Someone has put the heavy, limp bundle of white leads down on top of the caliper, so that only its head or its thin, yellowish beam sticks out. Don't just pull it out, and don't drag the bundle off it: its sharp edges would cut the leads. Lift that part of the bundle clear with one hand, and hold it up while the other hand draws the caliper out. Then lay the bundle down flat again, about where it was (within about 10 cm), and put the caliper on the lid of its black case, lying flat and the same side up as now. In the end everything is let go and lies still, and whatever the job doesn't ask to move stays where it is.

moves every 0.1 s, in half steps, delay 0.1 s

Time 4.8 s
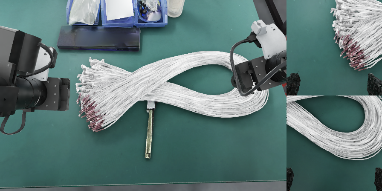C562 R565621326488592537594498535094 L451627318502588548600501495074

R471536520498472500500 L547520513514492498500
R471534520500470500500 L544518516517490496494
R469534520500468500500 L550524519517490496494
R465542521498464500500 L565540513512494498500
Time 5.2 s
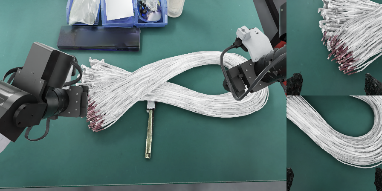C562 R561627328484593533588498547094 L460632317503586552600500494069

R469536518498470500500 L548530515510492497500
R469536518498470500500 L548530519510492497493
R467536518498468500500 L552532519512492498493
R465544519498464500500 L567544515512494498500
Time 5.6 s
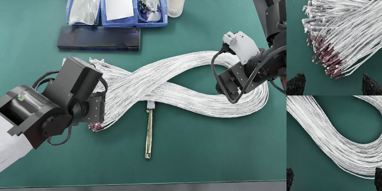C562 R558632331482594529581497559094 L469639318504584553600500493062

R470538514498472502500 L551534513510494499500
R470538514498470502500 L550532517512492498494
R468536516498468502500 L554530518515492496494
R463544517496464499500 L567544515512494498500
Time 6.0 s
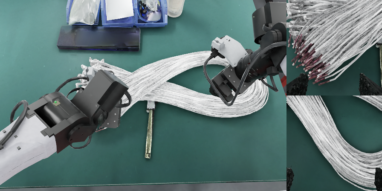C562 R555638333480595525572497569094 L479645318504583555600500492056

R468538512496472501500 L549536513510494499500
R468538510496470501500 L550532515510494497494
R468540512496468501500 L555532514513494496494
R464548513494464499500 L569544512512496498500
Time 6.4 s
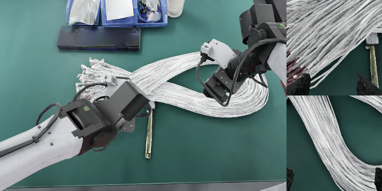C562 R551643335478595520562497578094 L488652319505582557600500491051

R468540510494472501500 L553536511510496499500
R470536510496472501500 L549532513512494498494
R473532508496472501500 L548522517513494496494
R470532510496472501500 L553524513513496496500
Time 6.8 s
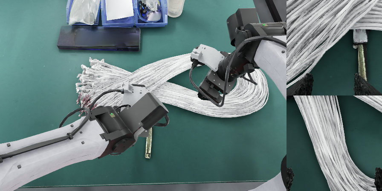C562 R548649337478596515552499586094 L497660318505581558599501490045

R471530508496474501500 L549522513510496497500
R474520511497478504500 L544510516513496496500
R481510507499484504500 L534494519511494493500
R481508507499486504500 L532490519511494493500
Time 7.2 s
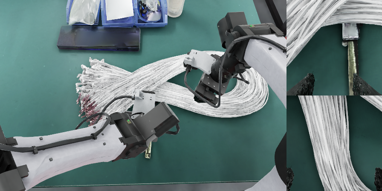C562 R546654337478597510543500590094 L502666318505581559599502489045

R481506509499486504500 L530490518511496495500
R479506507499486504500 L530496516510496497500
R481508507497488504500 L527500512508496499500
R481506507499488504500 L526498514508496497500
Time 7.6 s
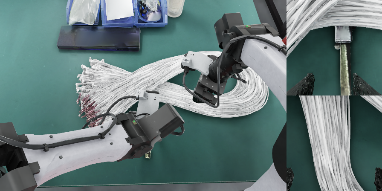C562 R545656338478597509540500592094 L505667319505580560599502489045

R481506507499488504500 L526496514508496497500
R483506508499488504500 L524494513508498497500
R485502506497490504500 L520492513508498497500
R485500506497494504500 L514490512508496497500
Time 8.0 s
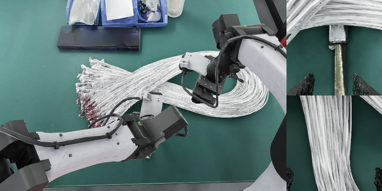C562 R544657338478597508537500593094 L507668319506580560599501489045

R487498504497494504500 L513488512508496499500
R488498502497496504500 L511490510508496499500
R488498500497496504500 L511490510506498499500
R490498501497496504500 L507492509
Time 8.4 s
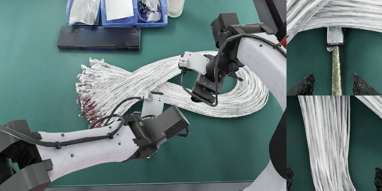C562 R543657340478597509536500593094 L508668319506578562599501490045

R492500497 L505494507
R497500495 L501496504
R499502494
R499500494
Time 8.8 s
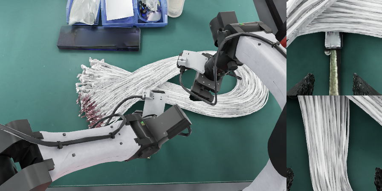C562 R542657340476597509534500594094 L508667320506577563600501490045

R501500494
R501500494
R501500494
R501502496
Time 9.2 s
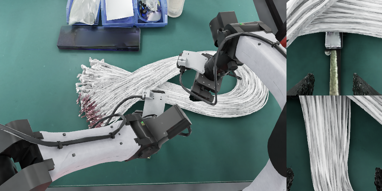C562 R542657340476597508534501594094 L508667320506577563600501490045

hold
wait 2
R494520497 L503520510500500500491
R489540494 L505538521500500500491
R487570494 L505546523500500500493
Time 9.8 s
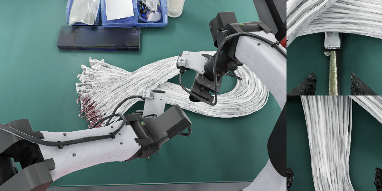C562 R541658339476597507533502594094 L509668321506577563600500490037

R486592498 L501546522
R491574509504504501500 L498528518
R496560518508506501500 L496526514
R499550524512506504500 L493530507
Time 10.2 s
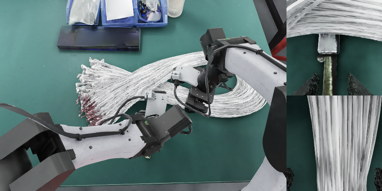C562 R540669336477597502531505595094 L511672324507576564600498492034

R499548520510506501500 L491530505497504506500
R500548514508506501500 L488526500495504505500
R500532514508506501500 L486520498495504505500
R500520512508506501500 L486518498495504505500
